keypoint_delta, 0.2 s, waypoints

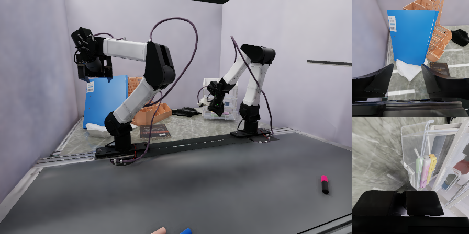R 280 268 1126, -5 80 59, 18 -58 80, 0. L -359 26 835, -24 30 92, 97 0 25, 86. Camera 307, 0 24 97, 100 0 0

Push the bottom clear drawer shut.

R501503537527466544525459537 L500500500504500501496500499
